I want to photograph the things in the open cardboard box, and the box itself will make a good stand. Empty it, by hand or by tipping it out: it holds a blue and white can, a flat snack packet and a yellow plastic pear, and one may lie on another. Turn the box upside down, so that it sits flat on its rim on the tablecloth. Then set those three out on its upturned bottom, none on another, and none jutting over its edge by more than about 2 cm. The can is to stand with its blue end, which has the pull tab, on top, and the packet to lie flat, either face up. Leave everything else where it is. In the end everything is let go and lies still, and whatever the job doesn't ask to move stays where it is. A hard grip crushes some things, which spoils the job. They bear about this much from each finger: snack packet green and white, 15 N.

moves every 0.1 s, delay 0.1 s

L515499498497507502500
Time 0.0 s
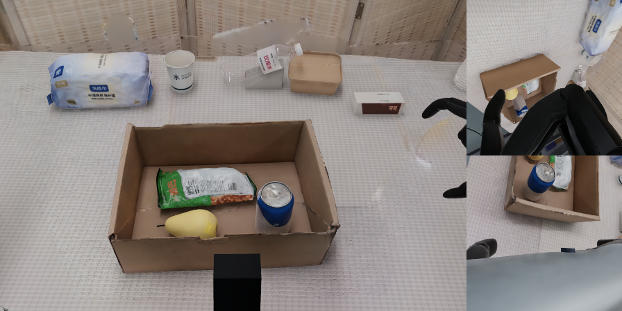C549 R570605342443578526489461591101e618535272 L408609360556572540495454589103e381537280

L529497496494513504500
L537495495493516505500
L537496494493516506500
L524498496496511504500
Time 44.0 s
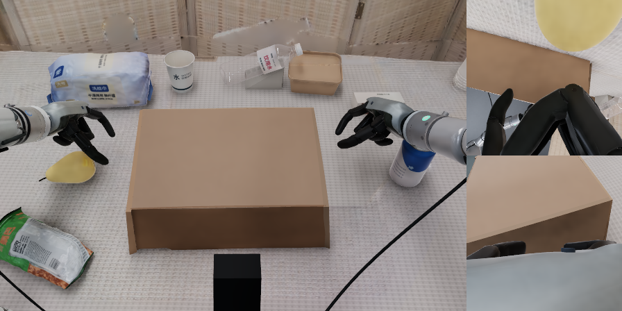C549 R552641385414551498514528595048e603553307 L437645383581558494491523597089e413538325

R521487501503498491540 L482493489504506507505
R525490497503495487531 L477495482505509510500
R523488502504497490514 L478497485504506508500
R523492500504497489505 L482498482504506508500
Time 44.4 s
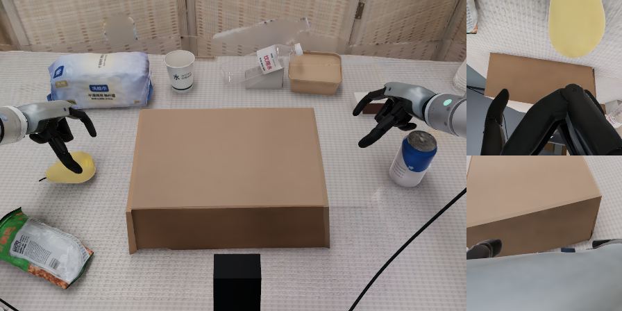C549 R560635385422563497513521597094e605544306 L429643378573568490499516599095e411534323

R528496497504495486500 L480498475506509511500
R525495501504497489500 L483499480504506507500
R525498500504497489500 L488499478504505507500
R529501498504496486500 L488500472505508510500
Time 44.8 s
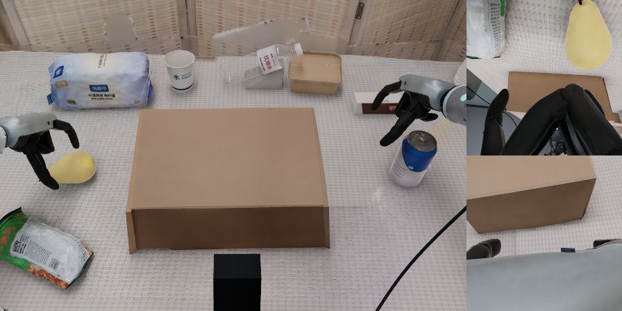C549 R569634385433575496510514599095e605540305 L422642369562577488507510599095e407533320

R526500500503497489500 L489501475503505507500
R525500500504497489500 L489500475504506508500
R531502499505496486500 L489500471506508510500
R527502499503497489500 L491501473503506507500
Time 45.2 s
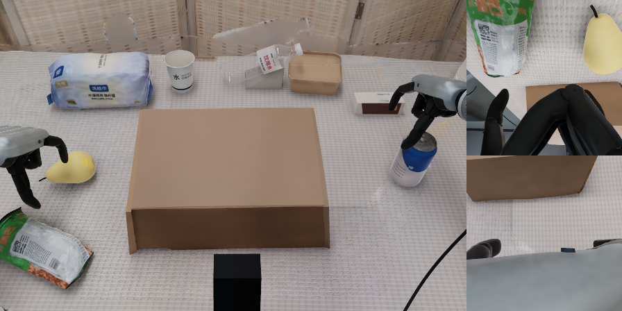C549 R578634384448585497505507600095e606539304 L418643359549586487517505598095e404535318

R523500499503498490500 L492502474503506507500
R524500499504497489500 L490503471506509510500
R519500499502498492500 L492504475504505507500
R514499500501499495500 L495508481503505506500
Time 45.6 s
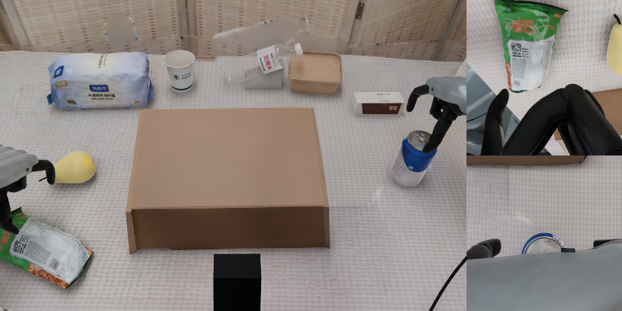C549 R587635384461592499501502600095e607539303 L414644348536592488527502596095e400539315

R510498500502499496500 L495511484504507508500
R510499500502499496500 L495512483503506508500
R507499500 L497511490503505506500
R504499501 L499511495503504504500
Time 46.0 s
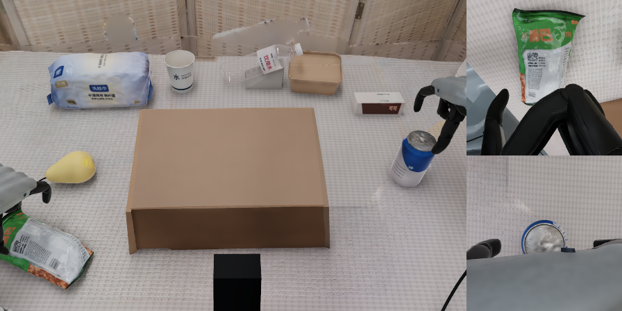C549 R590635384465594500499500600095e608539302 L412648342525596490535501594095e397546313

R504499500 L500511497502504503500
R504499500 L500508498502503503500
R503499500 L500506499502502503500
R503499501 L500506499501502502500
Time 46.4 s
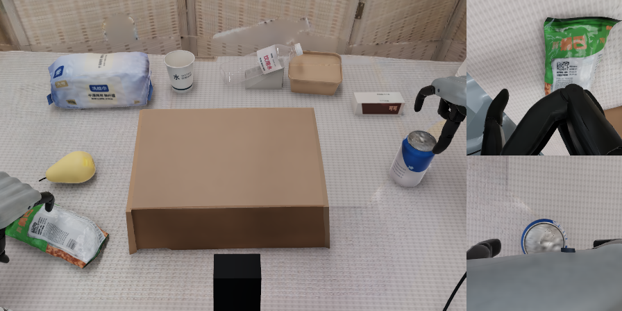C549 R590635384466594500499500600095e608539302 L412652340519598491539500592095e397551313

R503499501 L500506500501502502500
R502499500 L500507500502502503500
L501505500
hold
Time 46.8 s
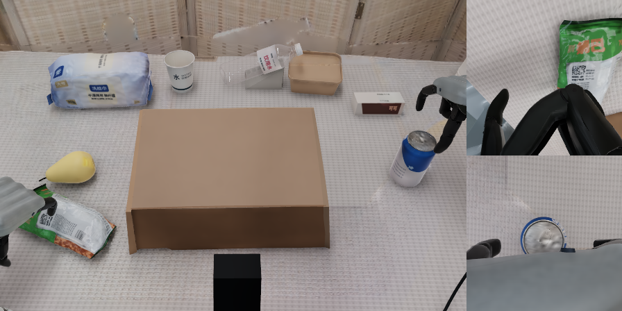C549 R591635384466594500499500600095e608539302 L412655340516598492541500591095e397554312

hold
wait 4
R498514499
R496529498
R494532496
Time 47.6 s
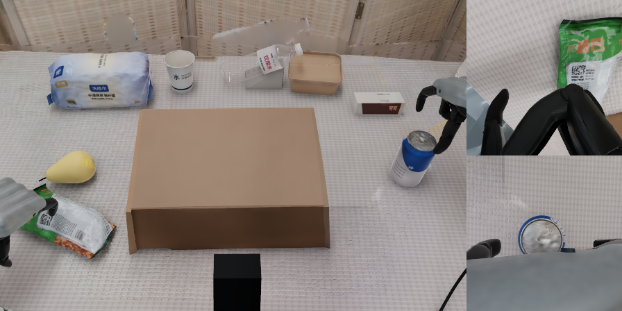C549 R591638384466594501500499600095e608541302 L412655340515599493542500591095e397555312

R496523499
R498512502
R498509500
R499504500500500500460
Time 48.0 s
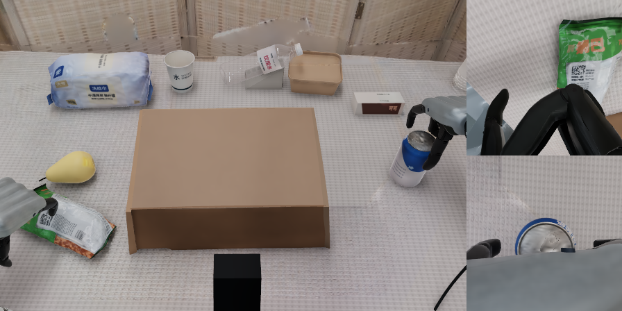C549 R589646383466594500500500600095e607549303 L412655340515599493542500591095e397555312

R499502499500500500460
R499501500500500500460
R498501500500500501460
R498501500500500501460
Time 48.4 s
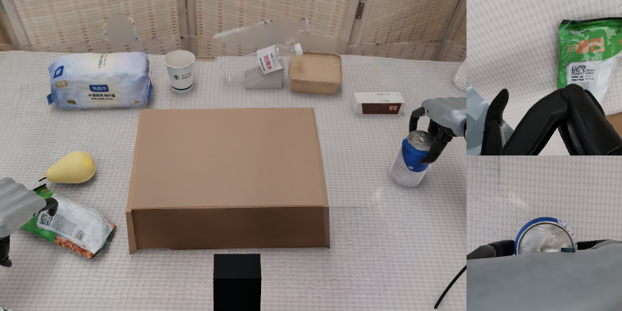C549 R590647383466594500500500600063e607550304 L412655340515599493542500591095e397555312

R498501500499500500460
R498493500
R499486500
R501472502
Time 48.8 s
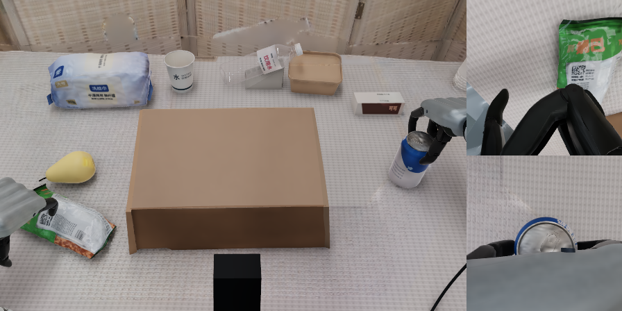C549 R589646383466594499500501600063e607548304 L412655340515599493542500591095e397555312

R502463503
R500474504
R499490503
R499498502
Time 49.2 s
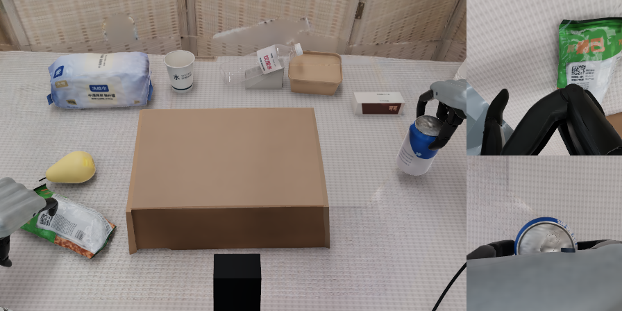C549 R589637383466594499500501600063e607539303 L412655340515599493542500591096e397555312

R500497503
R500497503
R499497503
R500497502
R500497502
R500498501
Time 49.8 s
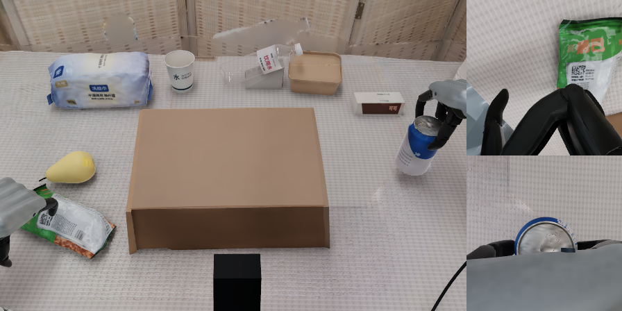C549 R589636383466594499500501600063e607539303 L412655340515599493542500591096e397555312

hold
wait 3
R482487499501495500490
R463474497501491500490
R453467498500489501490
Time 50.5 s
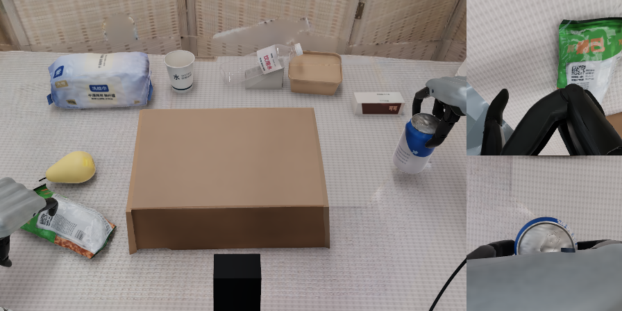C549 R585633382466594498496500600064e607536303 L412655340515599493542500591096e397555312

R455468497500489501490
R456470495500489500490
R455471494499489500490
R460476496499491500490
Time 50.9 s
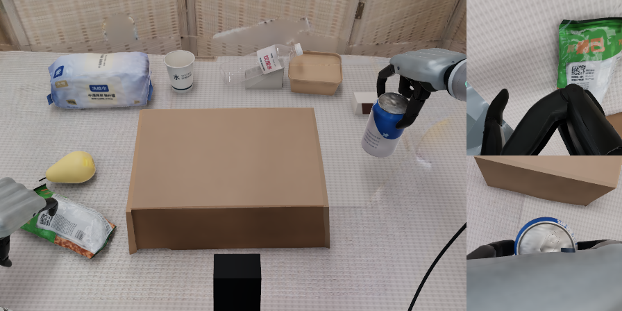C549 R566619381466594493480500598064e603525303 L412655340515599493542500591096e397555312

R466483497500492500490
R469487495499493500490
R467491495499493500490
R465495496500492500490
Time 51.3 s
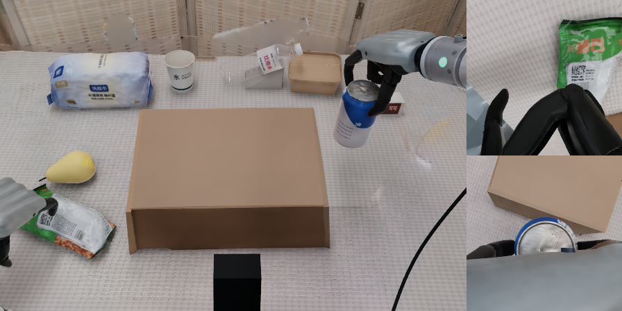C549 R551612380468594490469500595064e598519305 L412655340515599493542500591096e397555312

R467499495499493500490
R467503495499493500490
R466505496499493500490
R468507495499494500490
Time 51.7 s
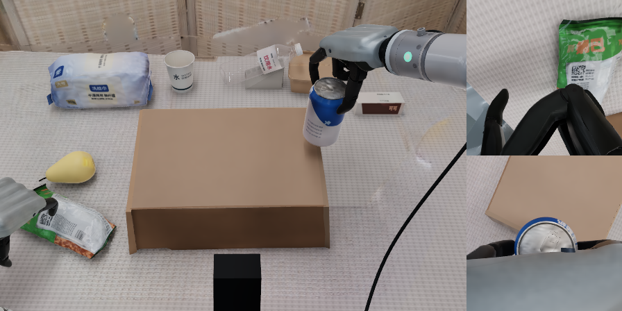C549 R537611378469594486459500591064e593518309 L412655340515599493542500591096e397555312

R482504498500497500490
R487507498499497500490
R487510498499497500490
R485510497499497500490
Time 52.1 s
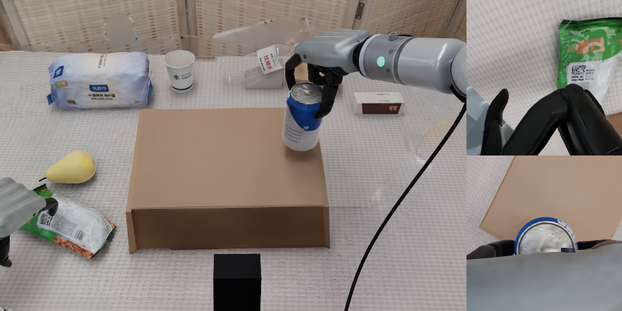C549 R529612377470594484454500589064e590520313 L412655340515599493542500591096e397555312

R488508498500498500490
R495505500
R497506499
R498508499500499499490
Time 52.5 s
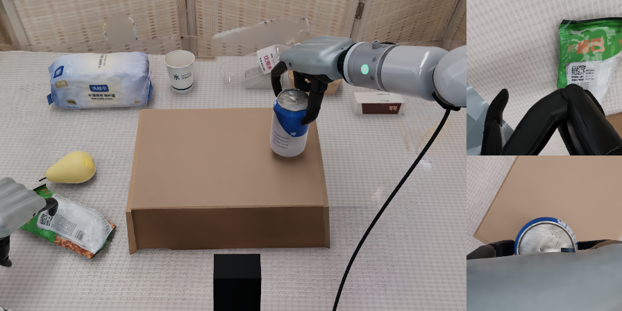C549 R524615377470594484451499587064e588522316 L412655340515599493542500591096e397555312

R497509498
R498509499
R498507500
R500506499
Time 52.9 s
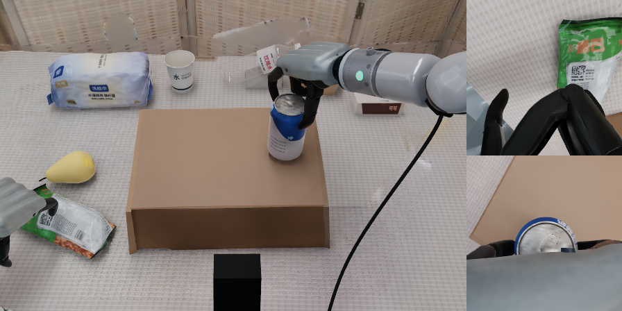C549 R523617376470594483450500587064e587524317 L412655340515599493542500591096e397555312

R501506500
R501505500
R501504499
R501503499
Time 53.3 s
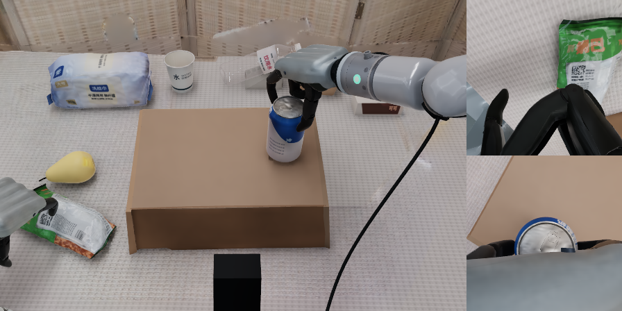C549 R523618377470594484450500587064e586525318 L412655340515599493542500591096e397555312

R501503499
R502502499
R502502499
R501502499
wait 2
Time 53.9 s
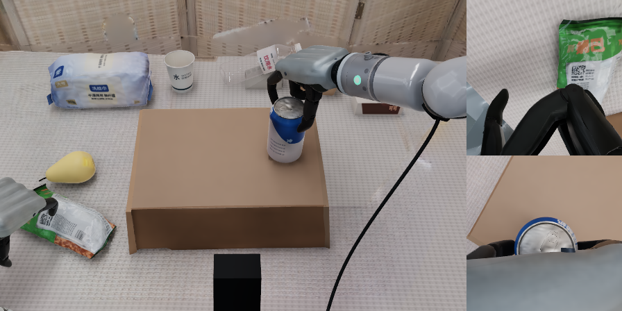C549 R523619377471594483450500587064e587525318 L412655340515599493542500591096e397555313

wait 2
L508499513
L516499525
L517498524
L513499518
L513501518499501500500
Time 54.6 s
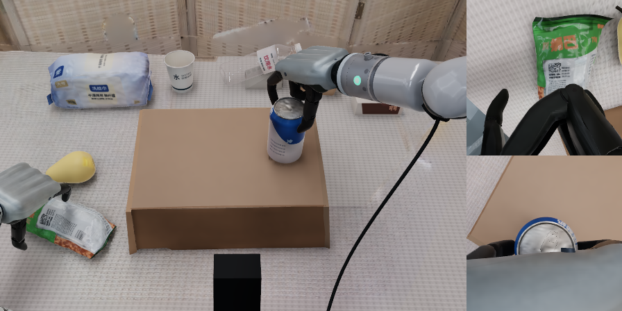C549 R523619376471594483450500587064e586525318 L416655348515599493541500591096e401553316

L513500516
L509500511
L504513505
L503526501
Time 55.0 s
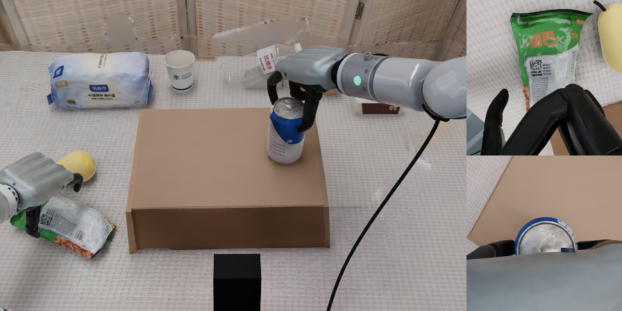C549 R523619376471594483450500587064e587525318 L420655354515599493542500591096e404553319

L502528497499500499493
L502522498499500499493
L501513500500500500493
L501508499500500500495
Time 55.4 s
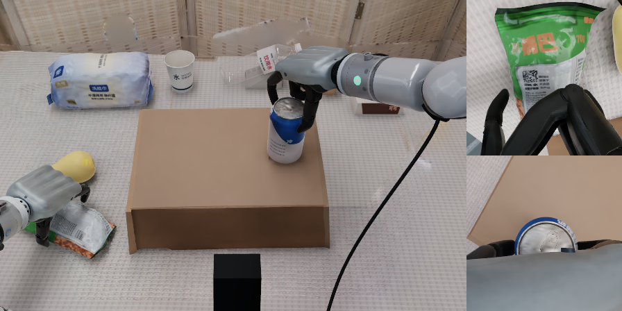C549 R523619376471594483450500587064e587525318 L421664354516598493543500590093e404560318

L500504499500500500487
L500501500500500500487
L500500500500500500487
L500500500500500500487
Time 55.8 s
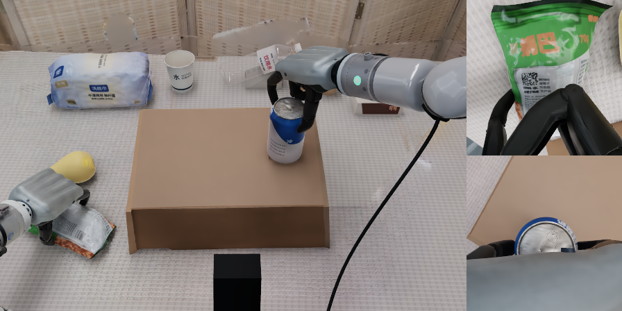C549 R523619376471594483450500587064e587525318 L421666353516598493543500590074e405562317

L500500500500500500487
L500500500500500500490
L500500500500500500495
hold
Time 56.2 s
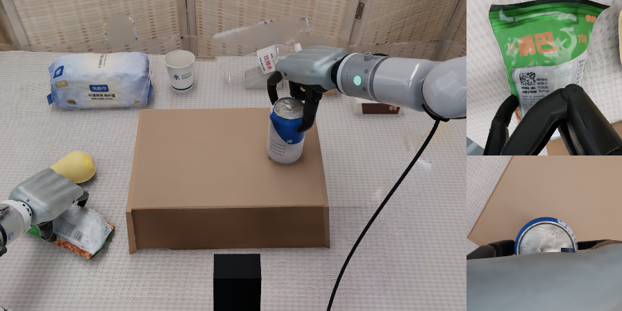C549 R523619376471594483450500587064e587525318 L421666353516598493543500591055e405562317

hold
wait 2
L500493500
L500485500
L500473501
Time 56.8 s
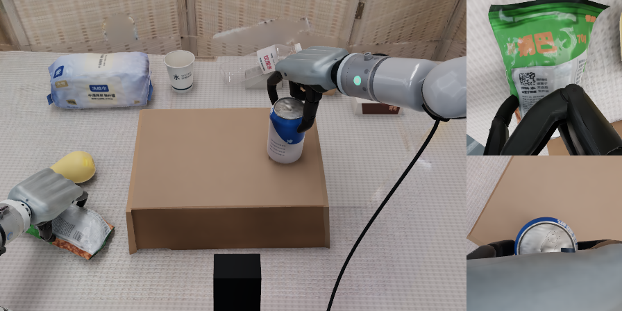C549 R523619376471594483450500587064e587525318 L421664353516598492542500591054e404560318

L500465501
L500476502
L500491502
hold
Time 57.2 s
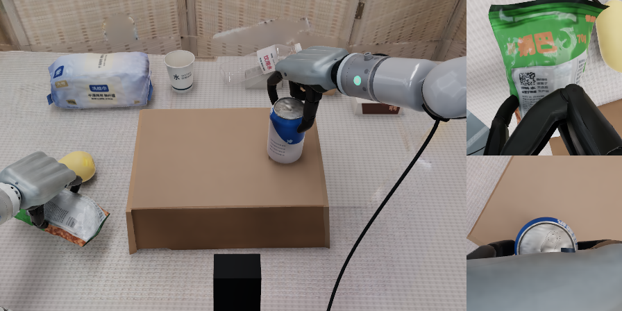C549 R523619376471594483450500587064e587525318 L421655354516598493542500591054e404552319

hold
hold
R500500500500499500525 L504485502
R500500500500499500525 L508471504
R499499500500500501521 L509464507
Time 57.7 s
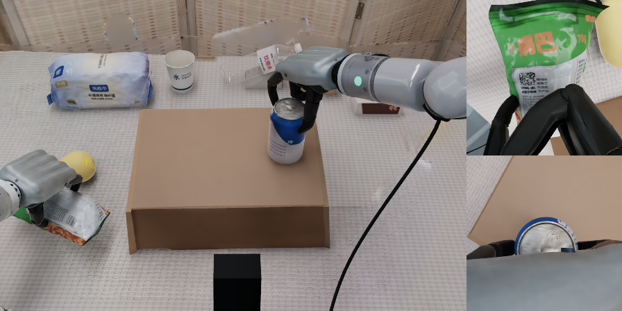C549 R523619376471594483450500587069e587526318 L422651354516598492543500590054e404548319

R500500499499500501506 L505478504
L506478505
L509472505
L511465509
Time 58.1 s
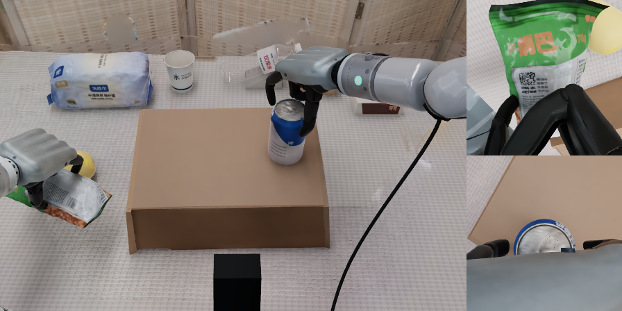C549 R523619376470594483450500586078e587525317 L425640356516598492542500591054e406537320

R505485501 L517468514500497500500
R509470501 L523469521500494500500
R514471501 L529477525500494499500
R516483497 L528487525500494500500
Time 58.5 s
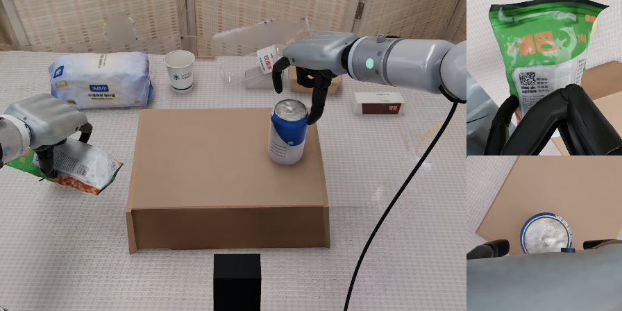C549 R526612377470594483450499587078e590520313 L432628362516598493537500593054e414524321

R519490496 L526493523500494500500
R523493496 L529496523500494499500
R528496496 L528497525500493500500
R532499496 L530497526500493500500
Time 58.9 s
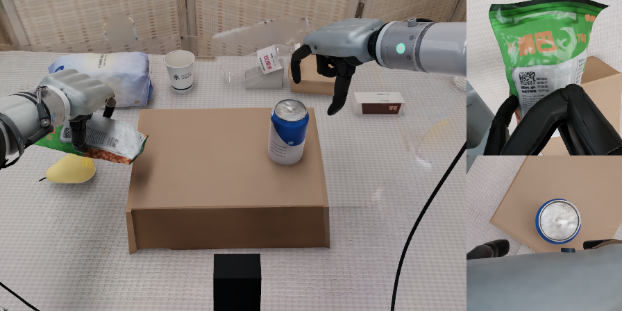C549 R534607376469593482450500587078e596518306 L442625372516599495528500596054e426519324

R519499498 L520498516500496499500
R521500497 L522499513500495499500
R527499495 L526501514500491500500
R537502496 L536500517501492499500
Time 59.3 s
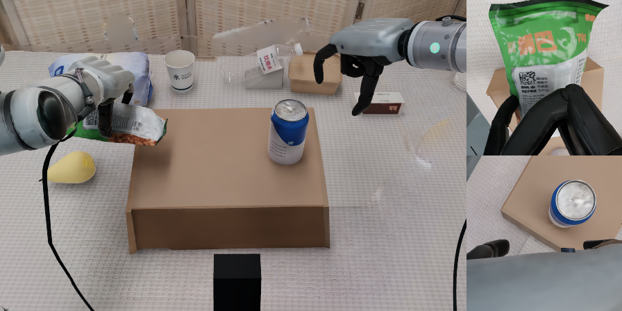C549 R544606375468593482450500587078e604521299 L450624380516599496519501598054e437519326

R534502496502499497500 L536502512500491499500
R535502496503498496500 L536504508500489499500
R534502495 L540504506500490499500
R530502496 L538507505500491499500
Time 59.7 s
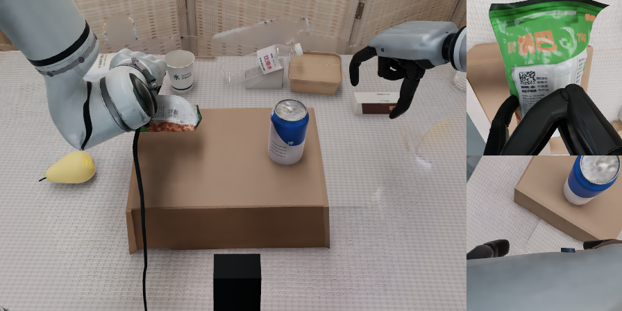C549 R557607373468593483451499587078e608521293 L464625385517599499505500600054e454521326

R524500497 L538509506500492499500
R521500497 L535510505500493499500
R512500498 L522506503500496499500
R507501498 L515509503500497499500
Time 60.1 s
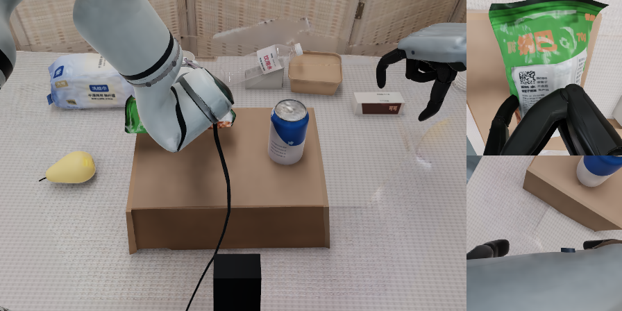C549 R567607372470594483450499587078e607519292 L477628387517599501495500600054e466527325

R506501498 L513512505
R508501498 L516513504500498500500
R507501499 L513510504
R504501499 L508506502
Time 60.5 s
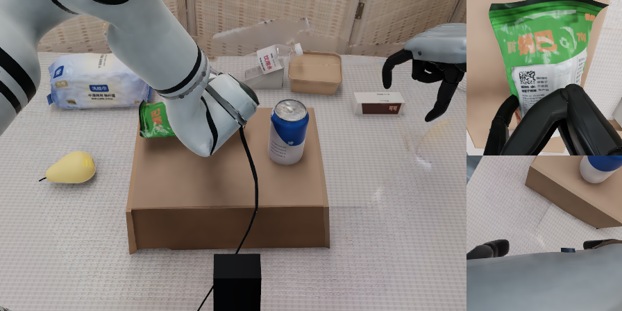C549 R569606372470594483450499587078e607518291 L482632389517599501492500600054e470533325

R503501499 L504506501
L503507501
L503508501
L503508501
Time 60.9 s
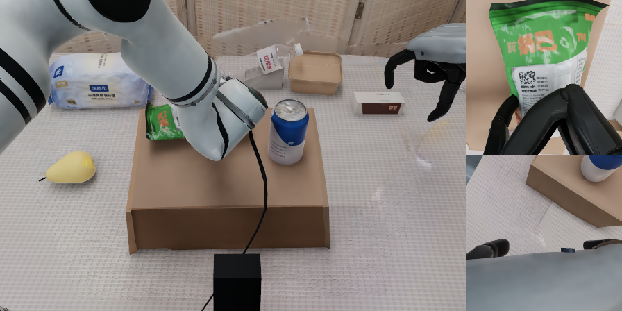C549 R570606372470594483450499587078e607518291 L484634390517599502492500600054e472536325

L503509500
L502508500
L501507499
L500504500
